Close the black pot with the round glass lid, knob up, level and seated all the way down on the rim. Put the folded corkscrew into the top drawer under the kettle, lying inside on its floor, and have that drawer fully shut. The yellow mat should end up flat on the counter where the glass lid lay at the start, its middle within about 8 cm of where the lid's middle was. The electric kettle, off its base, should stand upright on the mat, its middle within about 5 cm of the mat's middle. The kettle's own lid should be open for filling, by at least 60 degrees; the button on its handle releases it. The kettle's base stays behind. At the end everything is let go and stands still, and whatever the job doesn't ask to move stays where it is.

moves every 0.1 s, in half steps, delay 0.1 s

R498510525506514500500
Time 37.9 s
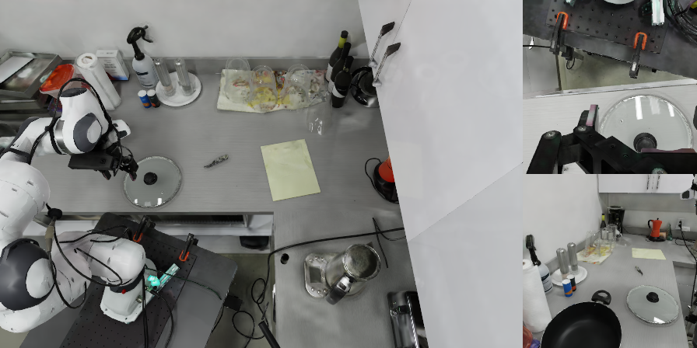C564 R383755370508596471401511510088e377658274

R495522551513528500500
R493532574517540500500
R493538582519546500500
R493544587519550500500
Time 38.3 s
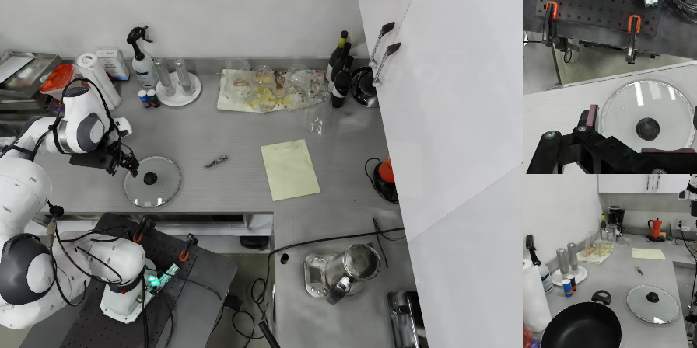C564 R382758377506597478403511521088e377657277

R490544590519552500500
R490552590519552500500
R489560592519552500500
R490582590519552500500
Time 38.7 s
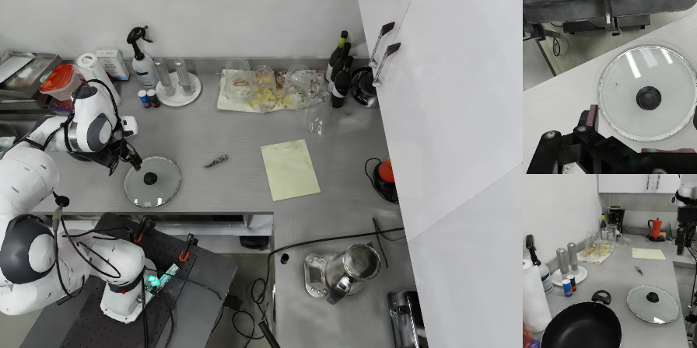C564 R382764390502599488411507545088e376655286

R490602590518552502500
R492632573514544503500
R492654559509536503500
R494656536506526502500
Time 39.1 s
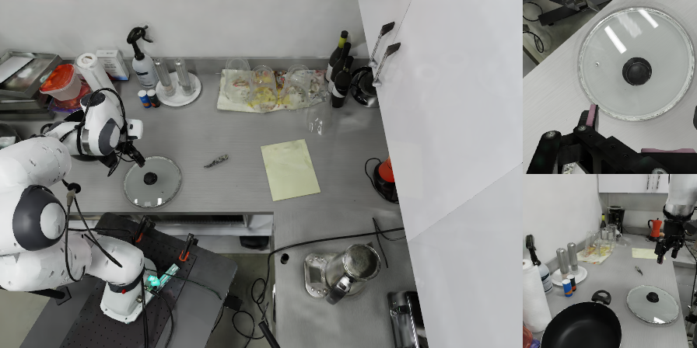C564 R380778402501600498423502564088e378653300

R499650521502516501500
R499604510500510500500
R500560506
R502522505
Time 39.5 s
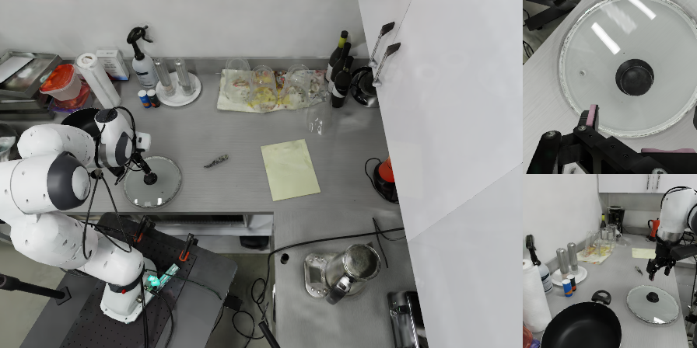C564 R380799405500600500428500570088e384654319

R504500508
R504492508
R504494506
R506496502
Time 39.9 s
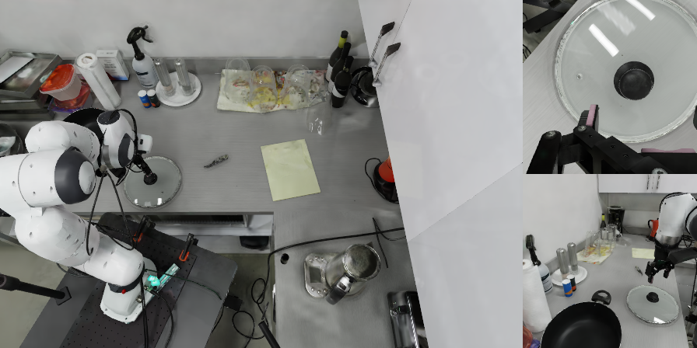C564 R379800406499600500429500570088e385654322

R504496499
R505498498
R503498497
hold
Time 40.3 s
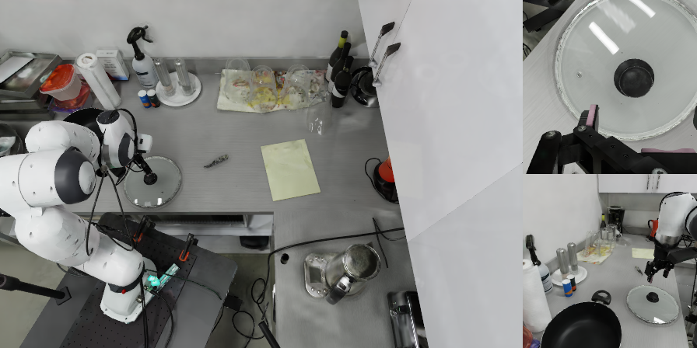C564 R380800406500600500429500571088e385654322

hold
hold
hold
hold
R499500496
R499500496
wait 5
R497538501499500502493
R496574505499500502493
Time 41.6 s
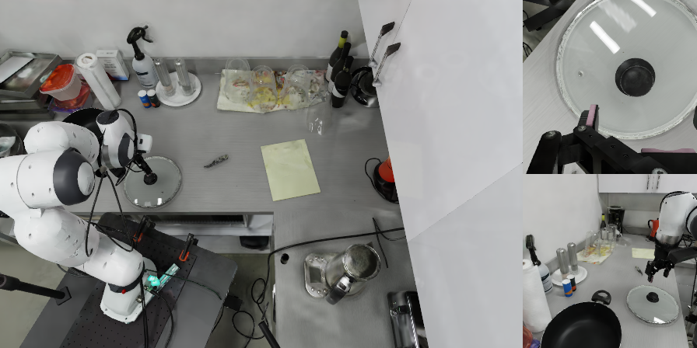C564 R380800406501600500429500571087e385654323

R493606508499500502487
R492628512499500504494
R490624511497502508491
R488610515497502508500
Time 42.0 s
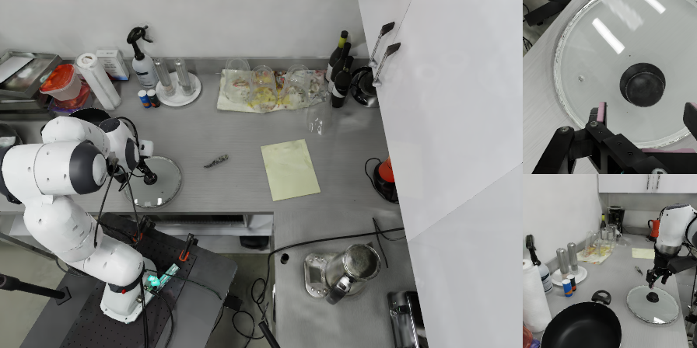C564 R381810404503600501429502570074e389657331

R489576519498502506500
R491548520
R493528521
R494516517
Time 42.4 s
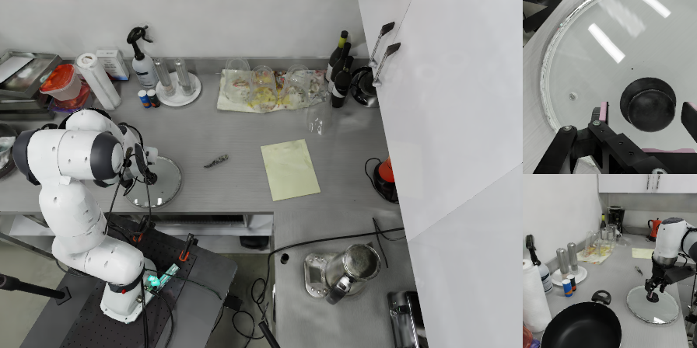C564 R380820405501600499429501570070e393662342

R497514516501500503460
R498514512501500503460
R499514510501500503460
R498514506499500502460
